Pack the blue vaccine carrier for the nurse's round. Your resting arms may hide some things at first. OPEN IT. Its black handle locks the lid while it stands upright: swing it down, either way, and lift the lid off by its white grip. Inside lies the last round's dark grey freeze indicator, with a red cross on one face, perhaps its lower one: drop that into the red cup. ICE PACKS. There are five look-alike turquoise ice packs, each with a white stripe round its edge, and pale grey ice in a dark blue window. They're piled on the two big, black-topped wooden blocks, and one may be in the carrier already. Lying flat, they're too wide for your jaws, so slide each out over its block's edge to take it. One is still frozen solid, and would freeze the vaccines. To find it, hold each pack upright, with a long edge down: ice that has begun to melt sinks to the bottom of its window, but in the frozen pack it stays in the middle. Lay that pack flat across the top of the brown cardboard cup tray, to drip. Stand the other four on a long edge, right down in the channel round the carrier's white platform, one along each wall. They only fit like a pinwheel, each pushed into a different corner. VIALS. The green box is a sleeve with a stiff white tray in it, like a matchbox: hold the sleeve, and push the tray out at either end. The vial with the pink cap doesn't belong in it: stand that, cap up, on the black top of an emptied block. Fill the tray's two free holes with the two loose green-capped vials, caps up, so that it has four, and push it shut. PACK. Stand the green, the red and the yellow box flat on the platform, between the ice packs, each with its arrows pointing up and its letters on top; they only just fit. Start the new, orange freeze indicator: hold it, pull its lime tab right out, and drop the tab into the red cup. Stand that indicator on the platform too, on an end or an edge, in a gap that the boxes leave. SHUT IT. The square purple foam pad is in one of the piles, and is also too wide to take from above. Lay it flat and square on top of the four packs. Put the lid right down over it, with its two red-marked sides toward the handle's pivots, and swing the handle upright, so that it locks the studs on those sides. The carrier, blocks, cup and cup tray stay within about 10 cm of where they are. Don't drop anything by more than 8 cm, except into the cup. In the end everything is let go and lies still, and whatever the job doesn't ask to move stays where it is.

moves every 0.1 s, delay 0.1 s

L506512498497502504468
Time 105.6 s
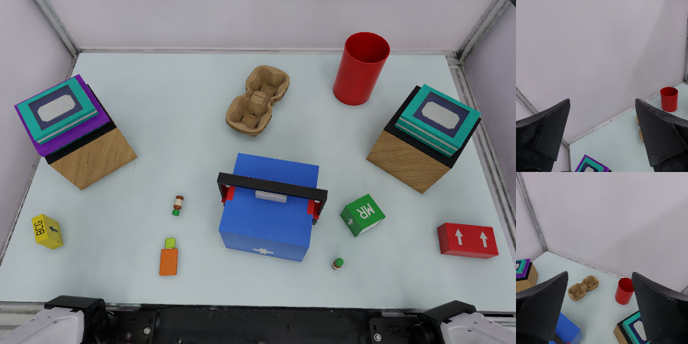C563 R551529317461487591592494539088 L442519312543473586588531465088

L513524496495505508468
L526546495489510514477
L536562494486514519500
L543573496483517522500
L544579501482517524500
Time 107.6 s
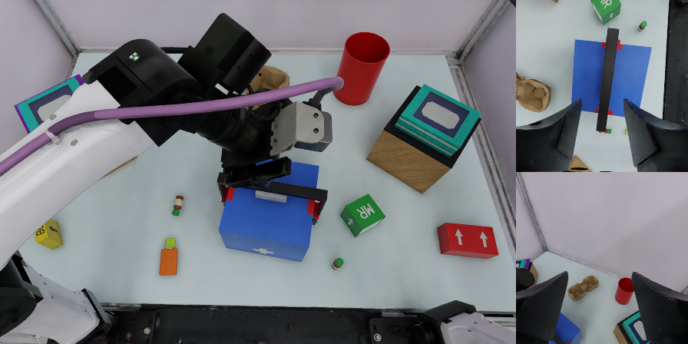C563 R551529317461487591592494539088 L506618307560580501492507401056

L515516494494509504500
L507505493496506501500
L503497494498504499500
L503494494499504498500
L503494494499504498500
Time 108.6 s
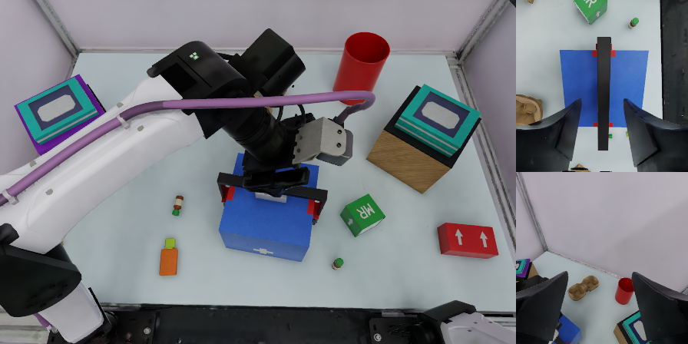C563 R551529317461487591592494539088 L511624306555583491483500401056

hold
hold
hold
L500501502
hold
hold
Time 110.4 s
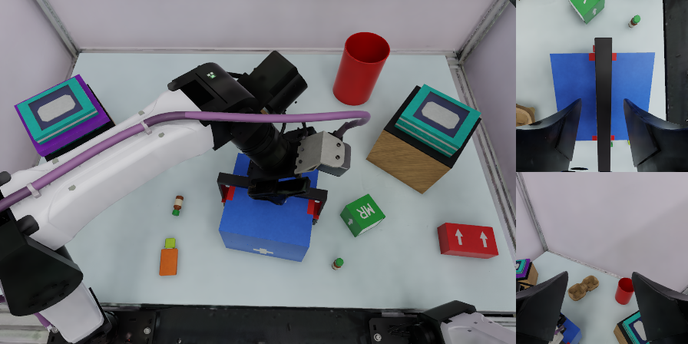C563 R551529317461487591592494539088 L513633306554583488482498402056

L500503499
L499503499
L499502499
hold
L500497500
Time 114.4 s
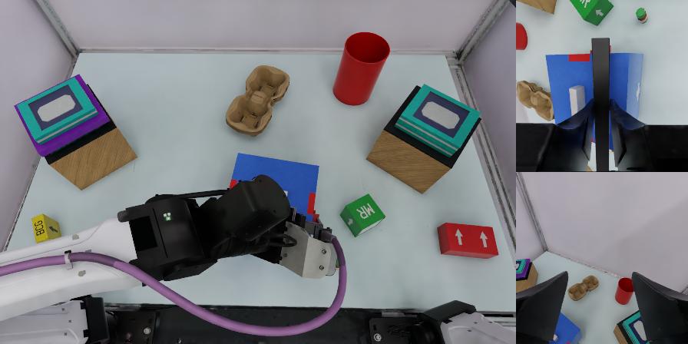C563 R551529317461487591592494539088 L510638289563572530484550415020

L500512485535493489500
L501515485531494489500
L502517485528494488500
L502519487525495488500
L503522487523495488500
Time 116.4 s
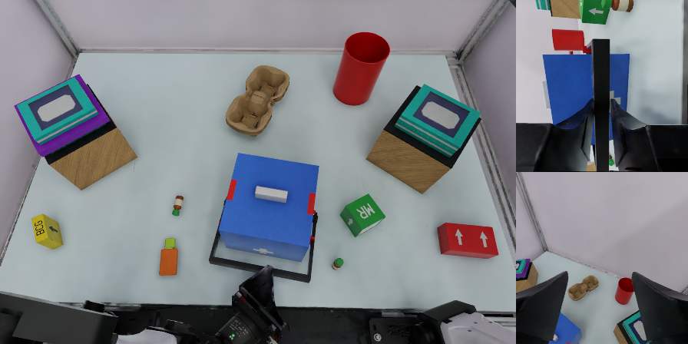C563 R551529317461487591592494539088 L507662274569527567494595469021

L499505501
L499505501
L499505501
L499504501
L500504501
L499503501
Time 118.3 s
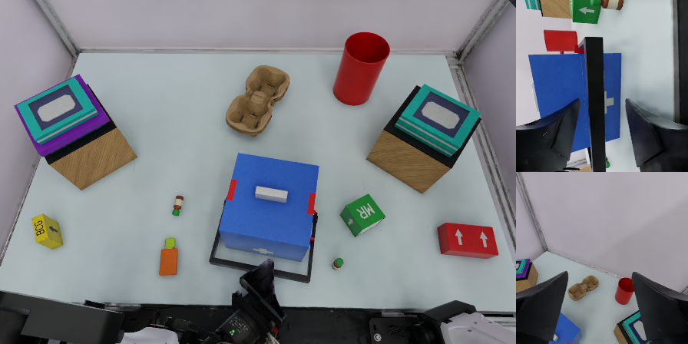C563 R551529317461487591592494539088 L507665274569530565492593465062

L500493500
L501494501
L500495501
L500495501500499499500
L499494496
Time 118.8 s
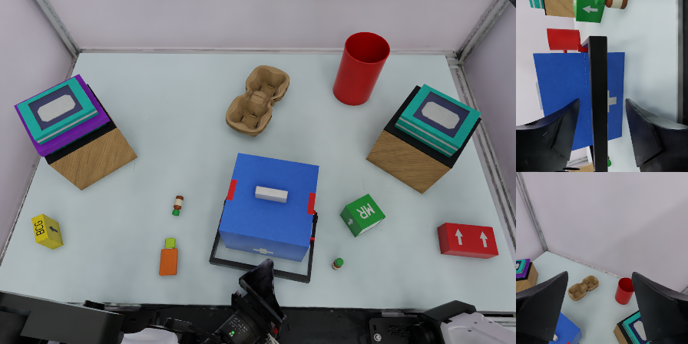C563 R551529317461487591592494539088 L506664274569529567493594467062

L498492492500498499500
L496491484
L493492479
L492495480498499501500
L491498484
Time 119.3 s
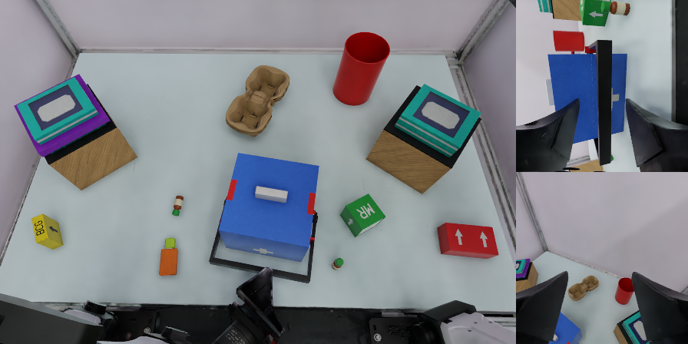C563 R551529317461487591592494539088 L506660269570527566494595468062

L492502493498498502500
L494504498499498502500
L497504501
L498502501
L499502501
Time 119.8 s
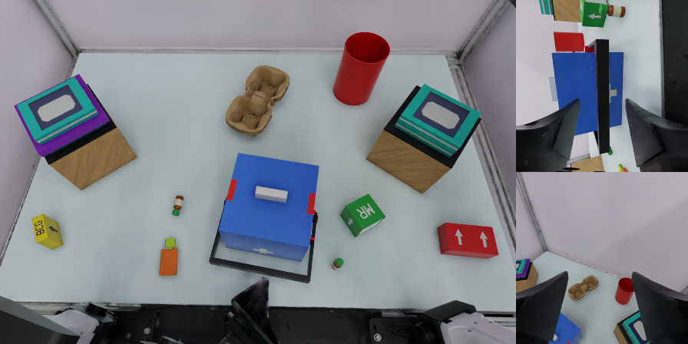C563 R551529317461487591592494539088 L504660265570527566493595468062

L499502501
L499502501
hold
hold
hold
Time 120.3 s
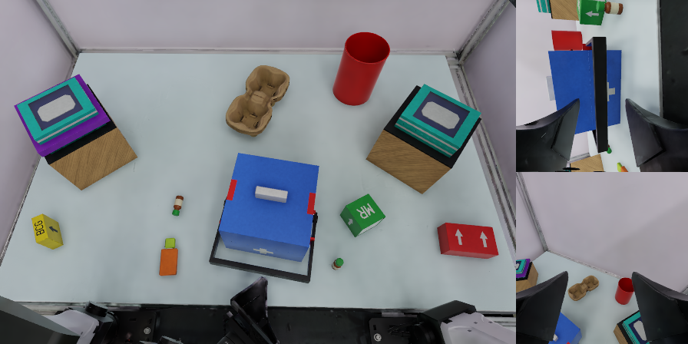C563 R551529317461487591592494539088 L503661266569529566492594468062

L501498500
L501499500
hold
hold
hold
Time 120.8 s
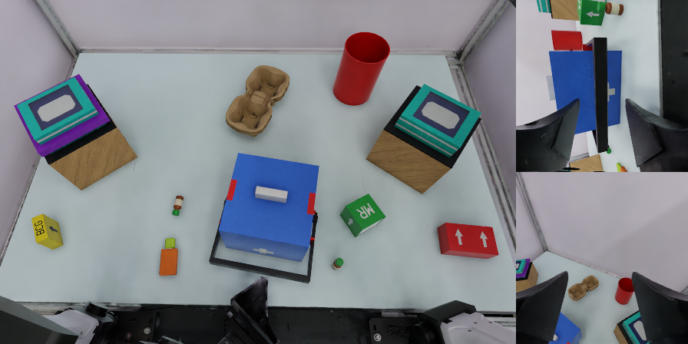C563 R551529317461487591592494539088 L504660266569529566493594467062

L494497502495502503474
L488494504489504507474
L475479506476510507481
L465471507464515508500
L467464510453521505500
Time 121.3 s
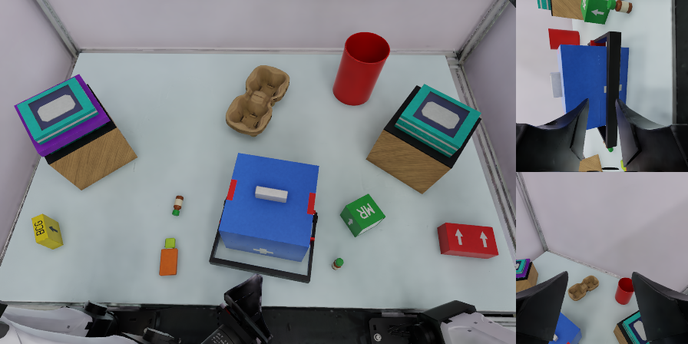C563 R551529317461487591592494539088 L500652268572534561495590456036

L474465509446527504500
L488476517444530504500
L500484520441534503500
L512490535437532499500
L521479554436528492500
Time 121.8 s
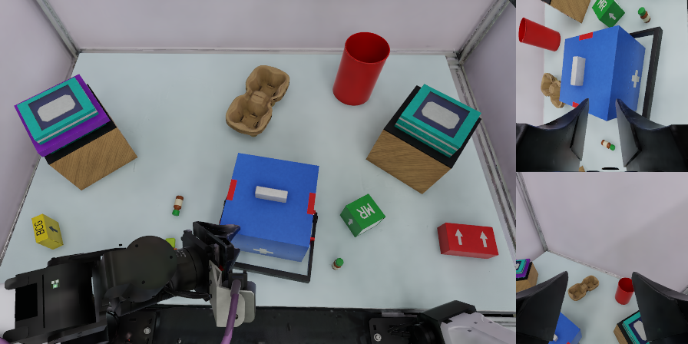C563 R551529317461487591592494539088 L492633284579551534497559419036

L529481560442524488500
L532490560450521486500
L527501538462518487500
L520509507474517490500
L513503479485515492500
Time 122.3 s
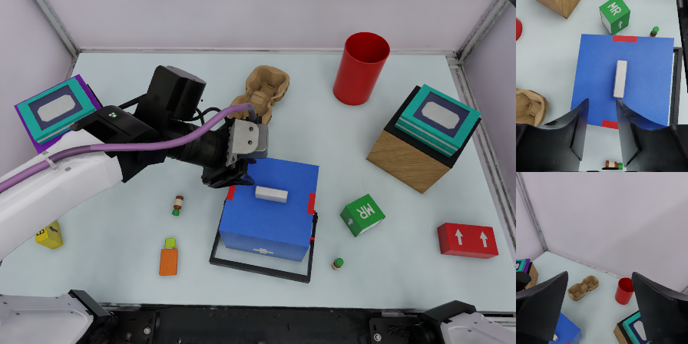C563 R551529317461487591592494539088 L499633313582557500494509401036

L511494478491513492500
L509495484494510493500
L507498486495509495500
L507500487496508496500
L507500487496508496500
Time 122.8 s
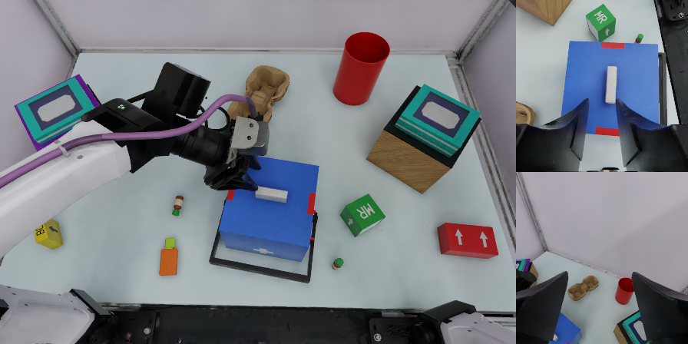C563 R551529317461487591592494539088 L501632311584553491488503401036

L506501490496507496500
L505501491497505497500
L503500494498503498500
L502498496
L500499498
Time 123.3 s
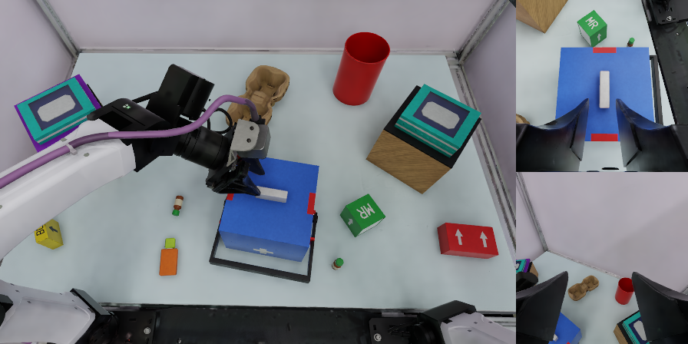C563 R551529317461487591592494539088 L502632308585550485483500402036

hold
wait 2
L507508501
L515515500502499499500
L519523499
L518530499500498501500
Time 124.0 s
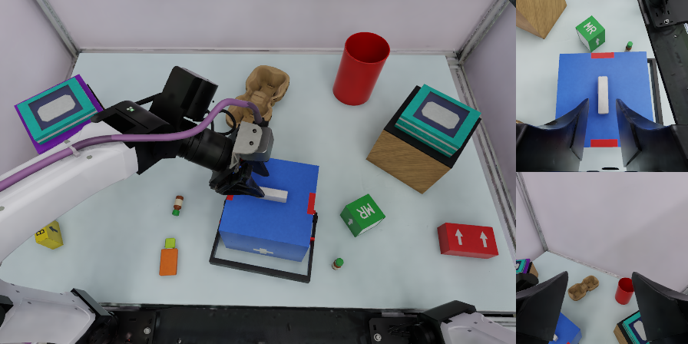C563 R551529317461487591592494539088 L505633307586549483480502402036

L513528503499497502500
L509523505499496503500
L504517506499496503500
L501513505500496503500
L500511505500496503500
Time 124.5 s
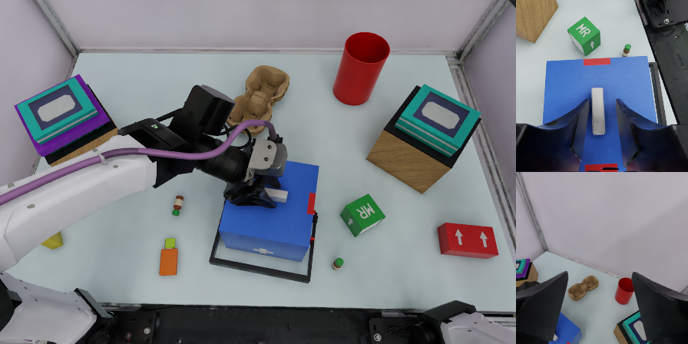C563 R551529317461487591592494539088 L509638305586548481478501403036

L499511505499496503500
L498511505499496503500
L498512505499496503500
L498511504499496503500
L498508503500497502500
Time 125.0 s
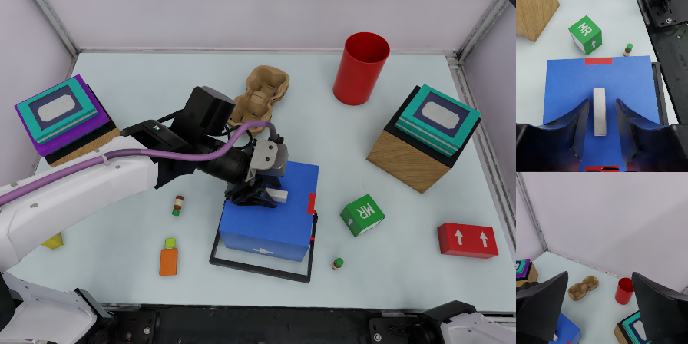C563 R551529317461487591592494539088 L509641305585549482480500402036

L499503503
hold
L500498501
hold
hold
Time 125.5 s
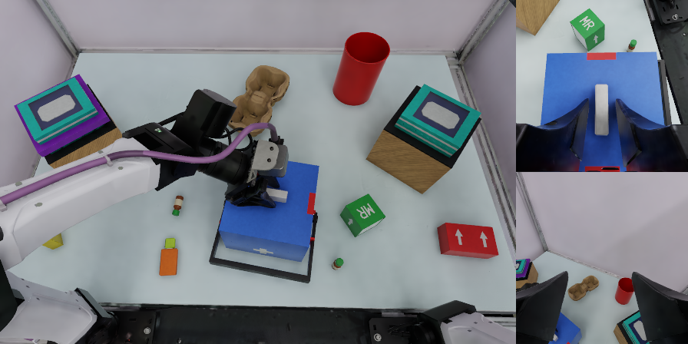C563 R551529317461487591592494539088 L509642306585550484481500402036

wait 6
L501499499500500500464
L500499499500500500464
L500499499500500500477
L500499500500500500485
L500499500500500500485
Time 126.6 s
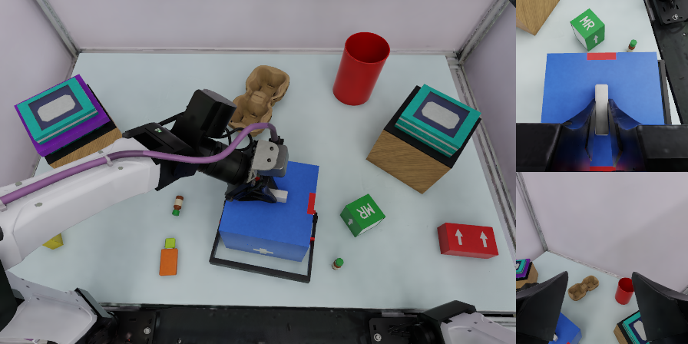C563 R551529317461487591592494539088 L509642306585550484481500402016

L500499500500500500485
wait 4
L499490499
L498481499
L497467498499499501490
L496456497498499501490
L494444500499497501490
L492438503499495500490
L481436519500486500490
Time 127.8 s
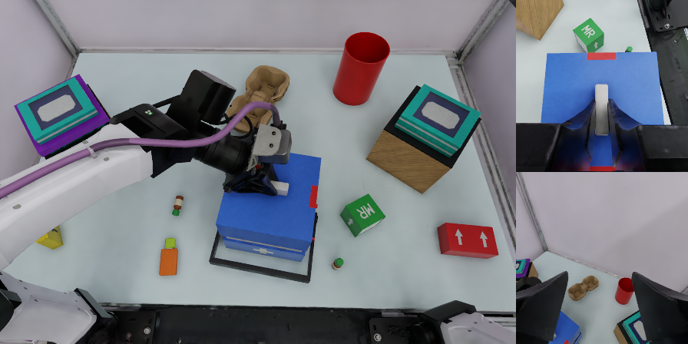C563 R551529317461487591592494539088 L509631306585551484482499402016

L470437534500477500490
L454451557501465499490
L444464571501457499490
L440482578501454499490
L441492584502452498490
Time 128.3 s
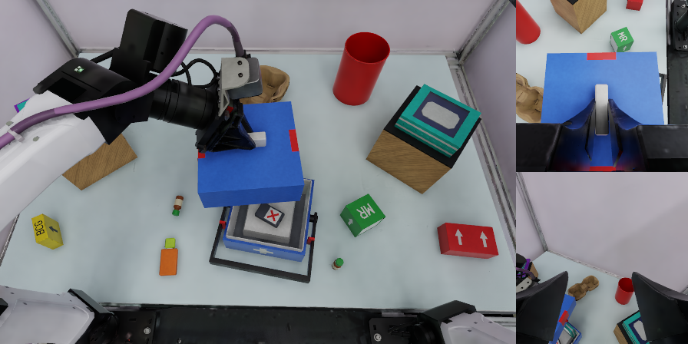C563 R551529317461487591592494539088 L494613325584551516520498402016

L441500586504452497490
L440506585505452497490
L439513584505452497490
L439517585506453497490
L440527584506454497490
